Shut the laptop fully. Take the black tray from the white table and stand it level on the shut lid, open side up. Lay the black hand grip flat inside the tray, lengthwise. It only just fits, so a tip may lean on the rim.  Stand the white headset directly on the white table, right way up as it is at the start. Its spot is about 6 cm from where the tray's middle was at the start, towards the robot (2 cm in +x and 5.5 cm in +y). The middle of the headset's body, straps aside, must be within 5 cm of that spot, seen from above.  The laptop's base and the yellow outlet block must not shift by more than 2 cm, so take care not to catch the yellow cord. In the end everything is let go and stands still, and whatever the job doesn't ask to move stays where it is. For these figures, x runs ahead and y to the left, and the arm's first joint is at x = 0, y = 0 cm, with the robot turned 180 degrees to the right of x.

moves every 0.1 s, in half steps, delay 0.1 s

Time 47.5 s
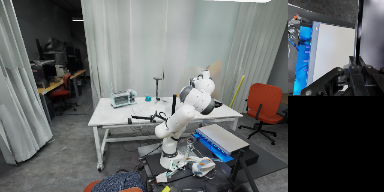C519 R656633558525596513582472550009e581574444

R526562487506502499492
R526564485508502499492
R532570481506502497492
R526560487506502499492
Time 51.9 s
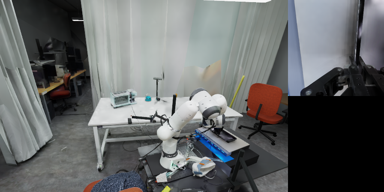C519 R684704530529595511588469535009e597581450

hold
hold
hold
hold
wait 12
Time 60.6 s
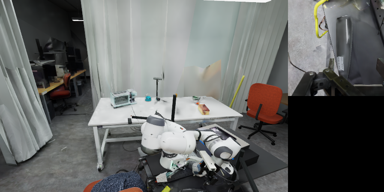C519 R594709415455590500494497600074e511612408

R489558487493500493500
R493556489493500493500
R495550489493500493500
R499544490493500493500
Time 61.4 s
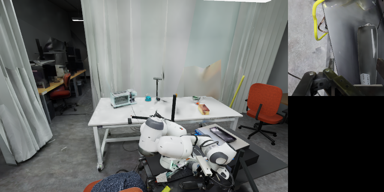C519 R590718414455589500493497600074e509615408

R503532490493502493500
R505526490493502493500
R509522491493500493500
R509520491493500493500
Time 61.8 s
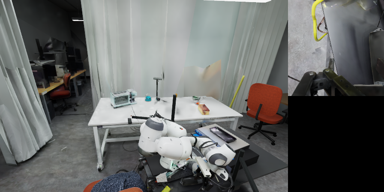C519 R589719414455589500493497600074e509615408

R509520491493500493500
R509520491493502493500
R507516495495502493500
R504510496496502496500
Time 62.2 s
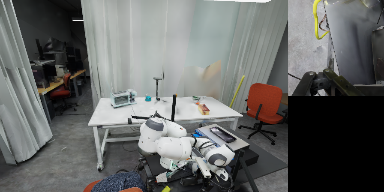C519 R590721413457590498493498600074e508615408

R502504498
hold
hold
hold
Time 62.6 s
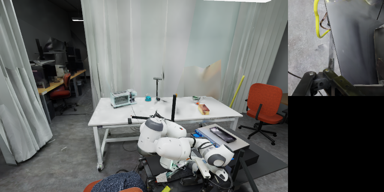C519 R590722413458591497493500600074e508616409

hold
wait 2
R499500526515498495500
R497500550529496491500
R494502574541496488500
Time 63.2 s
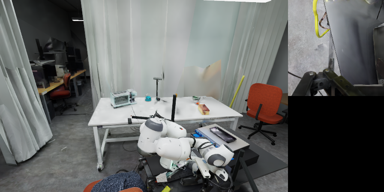C519 R591722415460591499493498600074e506617409

R491500588552494485500
R489510585550494485500e449532529
R488518579546494485500e457524528
R484532561533496489500
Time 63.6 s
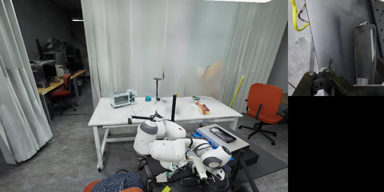C519 R590723424465592515491481598074e501622411

R479538546523496494500
R481536532514496497500
R484536518508494499500e512470501
R487532511504494498500e518458500
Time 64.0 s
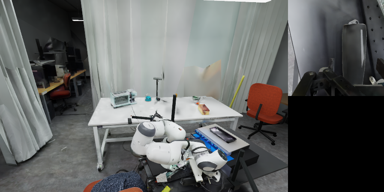C519 R587729431468591525491470595074e497624414

R483528504502494500500
R482520496500492504500
R483516494500492504500e534436498
R485518492498492504500e541432496
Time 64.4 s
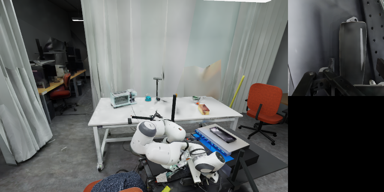C519 R587733434470591528491468594074e498622414

R483518492498492504500
R479518494497492506500
R481516494498492504500e547432497
R483512492500492504500e541440496
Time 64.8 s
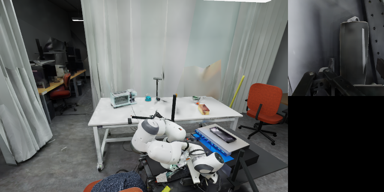C519 R586735435470591528491469595074e500617413

R485508490498492504500
R485504488497492506500
R487502491500492504500
R489502493502492504500
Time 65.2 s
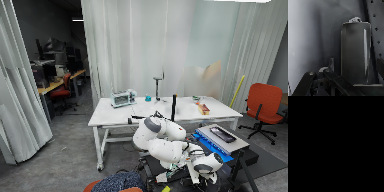C519 R586736434470592526491470595074e502614413

R489500493502494504500
R491500493502494504500
R494498495
R498498498
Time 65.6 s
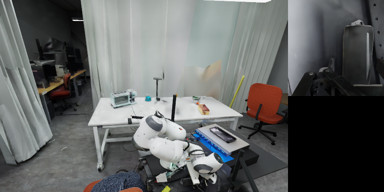C519 R584736433468591525488470595074e504612413

hold
hold
hold
hold
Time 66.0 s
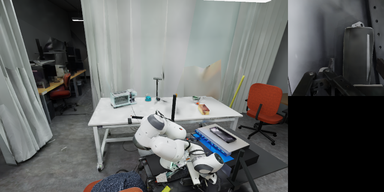C519 R584736433467591525488469594074e506610413

hold
hold
hold
R502500502500502498460
R502500502500502498460
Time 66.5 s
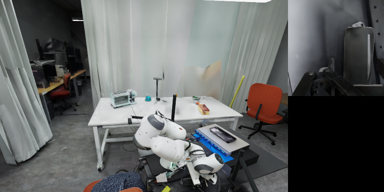C519 R584736433467591525488469594070e506610413

R502500502500502498460
R502500502500502498460
R502500502500502498460
R502500502500502498460
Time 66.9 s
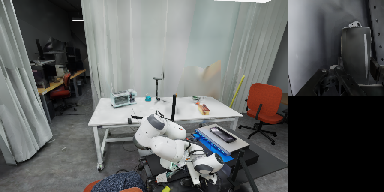C519 R584736433467591526488469594047e506610413

R502500502500502498460
R500500502500500500460
hold
hold
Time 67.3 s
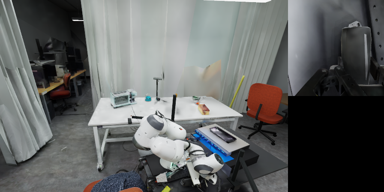C519 R584736433468591526489469594047e505611413

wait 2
R499488492
R500476482
R510466461e517458514
R516458441e527448513
R522446426497498506490
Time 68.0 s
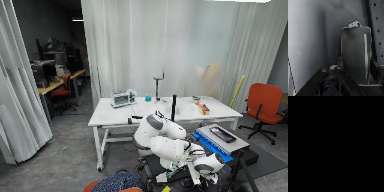C519 R586734432469591527489469594047e505610414

R525438416493496509490
R528412426486492517490e575412512
R528390441481490526490e591398515
R529368453474486534490
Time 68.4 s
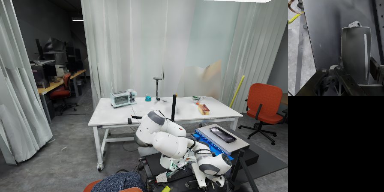C519 R591726422469592525490470595047e508605415

R528354459468484539490
R519390470473488531490
R508432479479494524490
R497466488488500517490
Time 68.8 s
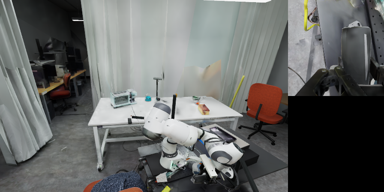C519 R596708417456589511486481597047e518594417

R491482491495502514490
R493484493497504510490
R496484496497502508490
R500486496497502508490
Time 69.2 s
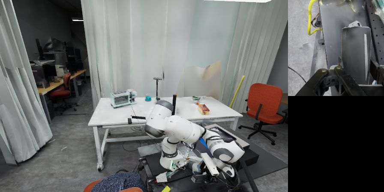C519 R595707416454588511487481597047e521591418

R502490496495500506490
R502492498
R502496498
hold
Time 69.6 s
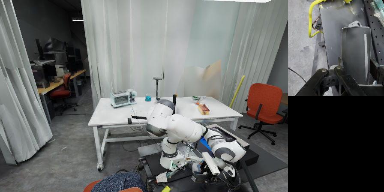C519 R595706416452587510488483598047e523590418

hold
hold
hold
hold
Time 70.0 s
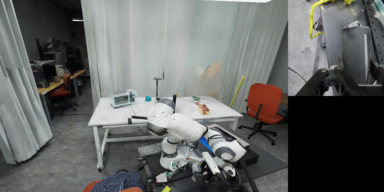C519 R595706416451587509488483598047e524589419

R520476536502506498490
R539450572502512496490
R558426602502516496490
R565416615502516496490
R557428606502516498490e512514479
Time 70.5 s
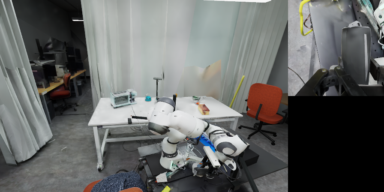C519 R602697428453587514495482598047e525587419

R551440592500514498490e513520471
R546450579502514498490
R534464556504512496490
R534468556504512496490
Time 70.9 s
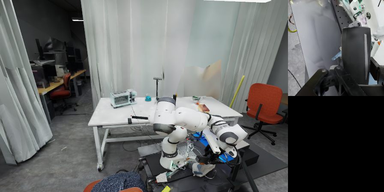C519 R608690440454587515500483599047e529587419

R538470560502514496490
R547468571502516496490e526512479
R540476556500512496490e522512480
R548482559501514494490
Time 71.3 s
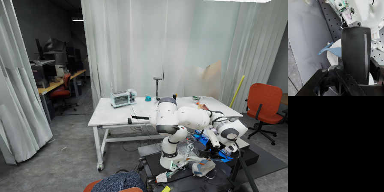C519 R614684450455588519507482598047e532587417

R554486564503516494490
R561488575503520492490
R550492557501516494490
R552496558501516494490
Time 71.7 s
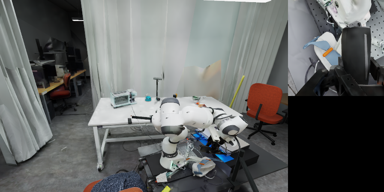C519 R620682460458588523513481597047e538587416

R558500560499518494490
R565504569499522494490
R555506554498518496490
R557508556496518496490
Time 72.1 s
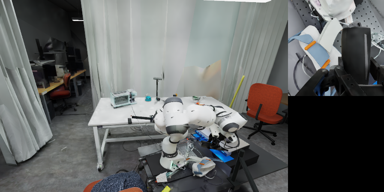C519 R627681470462589526520481596047e544585416

R560508558498520496490
R568508565498522496490
R557510552498518496490e551474531
R561510553496518496490
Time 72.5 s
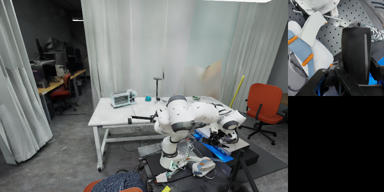C519 R634681480466589529528480594047e551583419

R563510555496520496490
R570510563496522496490
R559510548496518496490
R561510551496518496490
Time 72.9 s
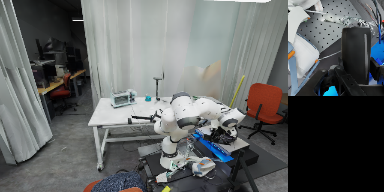C519 R640681489469590531535480592047e557580422

R565508555496520496490
R570508562499522494490
R559508548496518496490
R561510551496518496490
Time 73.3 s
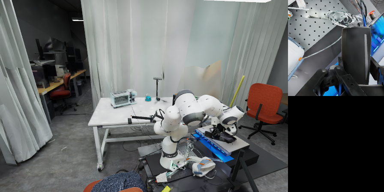C519 R648681499473590533542480589047e564578427

R565510553497520494490
R572508562497522494490
R560508544497518494490
R562508545497522494490
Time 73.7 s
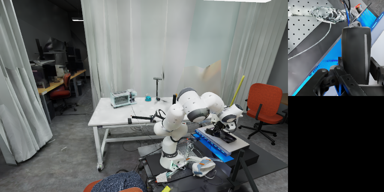C519 R656681510478591535549480585047e572576434

R568508547497526494490
R573510554497528494490e540486564
R578510558497532492490
R582510561497534492490
